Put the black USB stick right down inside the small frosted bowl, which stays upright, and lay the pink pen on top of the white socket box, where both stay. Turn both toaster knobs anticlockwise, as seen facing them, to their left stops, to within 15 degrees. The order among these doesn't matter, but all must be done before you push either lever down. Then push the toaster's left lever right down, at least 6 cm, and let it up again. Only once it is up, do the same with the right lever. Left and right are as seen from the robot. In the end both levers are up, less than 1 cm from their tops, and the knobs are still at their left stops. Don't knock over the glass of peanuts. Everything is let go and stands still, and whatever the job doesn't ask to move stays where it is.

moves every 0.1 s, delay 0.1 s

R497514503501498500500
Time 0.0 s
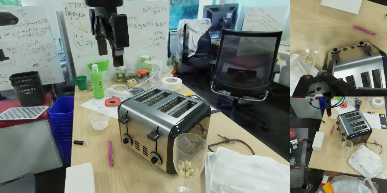C527 R477532352497600507448493585088e390449269

R495528507501495499500
R491551512504485496486
R488562514507476494486
R486568513510471494474
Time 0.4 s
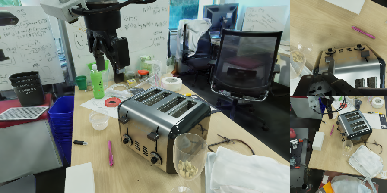C527 R475546355499600510435492575081e391449270

R487567512510470494485
R488565514510469494472
R488563515510469494481
R493538510507481496485
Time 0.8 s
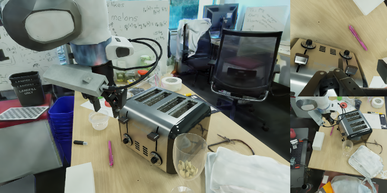C527 R468574360500597522407492536058e397449275

R495532510506484497486
R495522508505485497495
R494535509506484497500
R496531506504485496500
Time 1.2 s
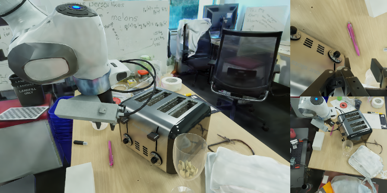C527 R466588364498595530401495511041e405451284

R494534513505484497500
R497523511504489497500
R498529513505487497500
R499518508503489498500
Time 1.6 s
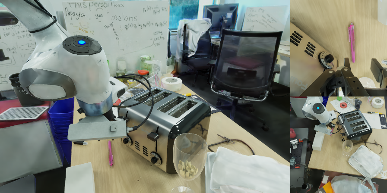C527 R463601367496594534401499489041e413455295

R498520509502494500500
R500518509501495498500
R499511507502497499500
R501505503
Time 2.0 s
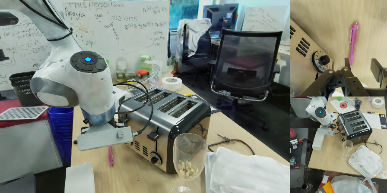C527 R462608371494593536402501479041e418459300

R502497500
R499498500
hold
hold
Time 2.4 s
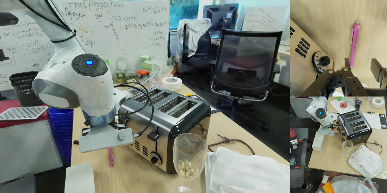C527 R463609371493593537402501479041e419460302

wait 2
R500516506
R499532512
R500540515499500499488
R501533514500500499488
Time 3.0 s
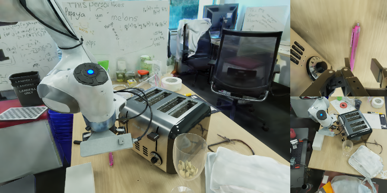C527 R462617373493593537402501479040e423464306

R500516511501500500490
R500510506
R502506502
R500505502
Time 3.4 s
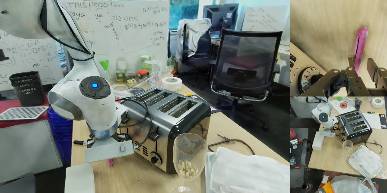C527 R462624377493593537402501479029e429470312

R500503502500500500471
R500502501500500500471
R501501501500500500474
R501501500500500500484
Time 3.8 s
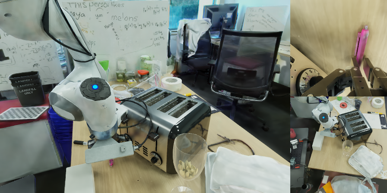C527 R462625377493593537402501479012e430471313

R501501500500500500492
R501501500500500500492
R501501501500500500492
hold
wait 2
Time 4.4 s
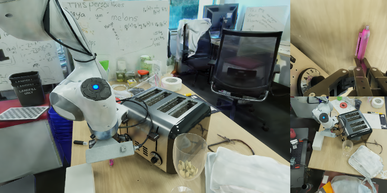C527 R462625378493593537402501479009e429470312

hold
R500489495
R501478491
R499467483
R497466477
R491467462500499500492
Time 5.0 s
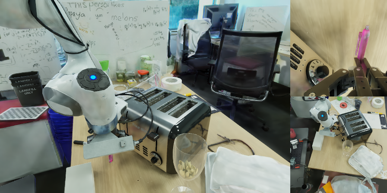C527 R462617373494593537402502479009e424464306

R488464452
R481466442501497500492
R478471440501495501492
R477484442500495501492
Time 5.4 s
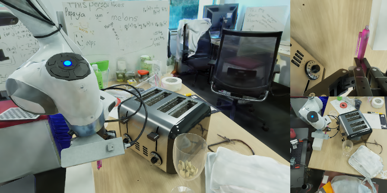C527 R457604353493593537403502476009e411453290

R479490446500496501492
R484504460500497500492
R488514472500497500492
R496521490
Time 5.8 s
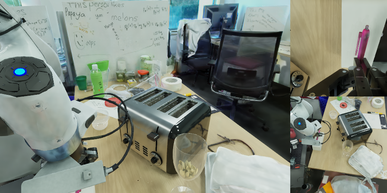C527 R449602333490593536405502470009e400449278

R500522498
R502513504
R500506502
R500499501501501500519
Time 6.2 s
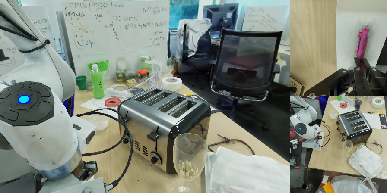C527 R449610331490593535405501469009e408451284

R499500500501501500519
R499500500500500500519
R499500500500500500509
hold
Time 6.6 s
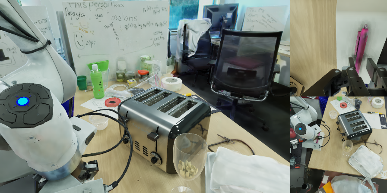C527 R449610331490593536405501469027e408451285

hold
hold
R501487498
R502475495
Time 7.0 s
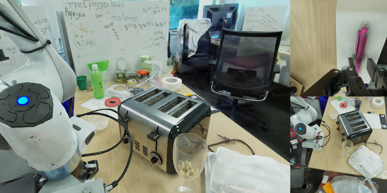C527 R449610332490593536405502470028e406451283

R497466501499495499500
R493467507497490498500
R489479527494483496505
R486488540493478494505
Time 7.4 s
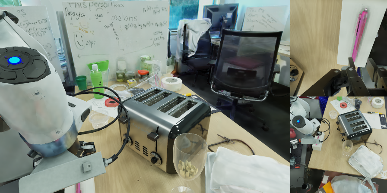C527 R448597334489594533409504459028e395449274

R482501554492475494508
R482507558492474493500
R483512559492474492507
R484513559492474492500
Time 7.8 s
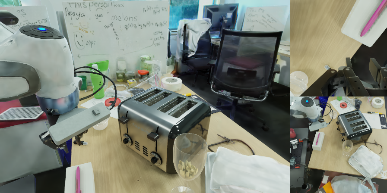C527 R440597357489598519432506427036e398450282

R484515557492474492500
R485516557492475493500
R487516550493479494500
R490515544494482494500
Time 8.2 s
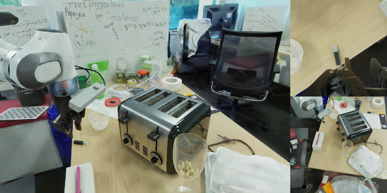C527 R432603380495600505465503406039e410456298

R495514528496489496500
R497515518497495498500
R500508506
R501502502
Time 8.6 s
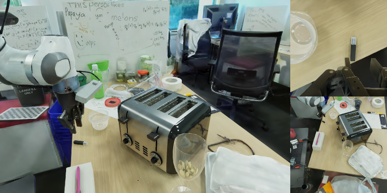C527 R429609392499600500479500402039e415462309

R501499499
hold
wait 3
R501517499500499500500
R501533499
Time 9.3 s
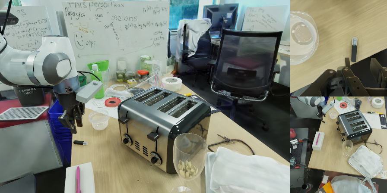C527 R429609391500600499480499402039e415463311

R501540501501499500490
R502533503501499499490
R501517503500500499492
R500511502
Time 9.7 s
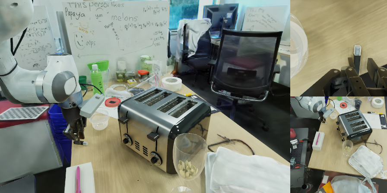C527 R429623391500600500481500402029e419470318

R501506502
R502505501
R500503501501500500471
R499501501501500500471
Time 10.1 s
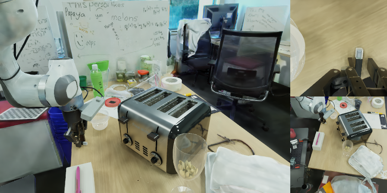C527 R429626391500600499481499402028e420472320

R500500501500500500473
R500500500500500500484
R500500500500500500490
R500500500500500500490
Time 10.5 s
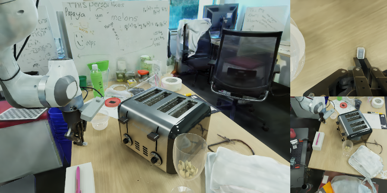C527 R429626391500600500481500402011e420471319

R500486500500500500490
R500472500
R503455505500511500490
R505450509500521501490
R507461517499529501490
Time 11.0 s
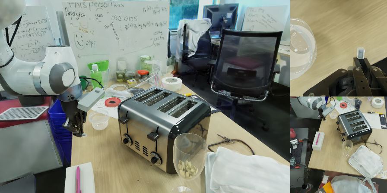C527 R431613393501600501469501405011e417466314

R509473520499533501490
R511486522499533500490
R510489521500532500490
R509492520500530500490
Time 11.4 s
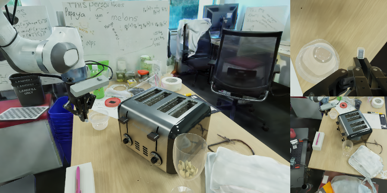C527 R435602402500600500428500430011e414464312

R509493521500529500490
R511497521499530501490
R511498523499531501490
R511501522499528500490
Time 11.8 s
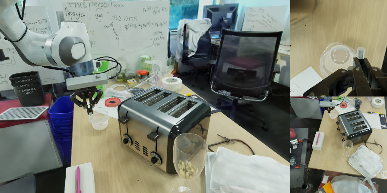C527 R439600410500600500405500469011e414467316

R510504522500526500490
R507509517500518500490
R506512513500509500490
R503508506499504500490
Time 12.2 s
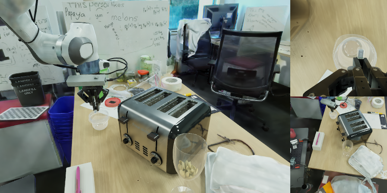C527 R443602418500600500400500501011e415472322

R501501503
R500498500
hold
hold
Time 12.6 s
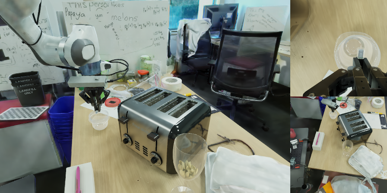C527 R444604419500600500400500503011e415474324

hold
R500510500
R499521500
R500532501
R501535502
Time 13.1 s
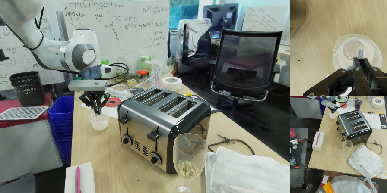C527 R443609419500600499400500503011e416476326

R501524502
R501515502
R500505502501500500514
R500503501501500500509
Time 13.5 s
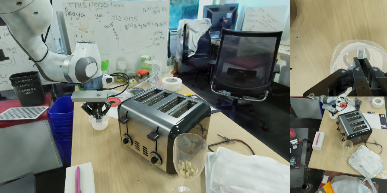C527 R444619419500600499400500503011e417481330

R500502501500500500509
hold
hold
hold
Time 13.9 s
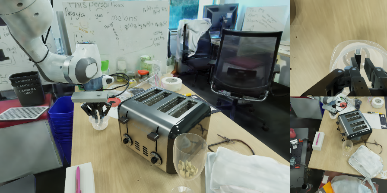C527 R444619419500600500400500503019e417481330

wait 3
R500488500
R500475500
R499461497
R497458494501501500500
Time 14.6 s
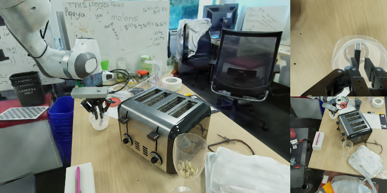C527 R444613420501600500400501503019e416478327

R494469478504507498540
R492480463507512497540
R498490445510515494540
R507492438511518493540
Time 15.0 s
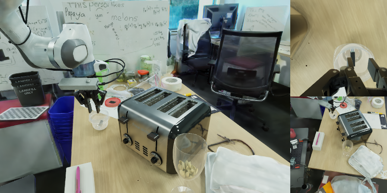C527 R442601410504600506401503516036e412466316

R520496437511519493540
R527499442511518493538
R537501449511517493529
R541502452510516493519
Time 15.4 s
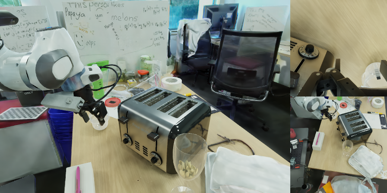C527 R452599385517597518410508544073e408457302

R547503459509515494510
R550504465509514494500
R548506477507511495500
R542507484506509496500
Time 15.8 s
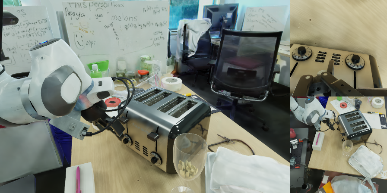C527 R472600369531592525423508563088e409457302

R531507493503506498500
R524506498502503499500
R509505501
R503501501
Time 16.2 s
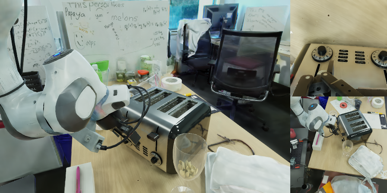C527 R484603365535590526429508569088e413461308

R497500500
R498499500
hold
hold
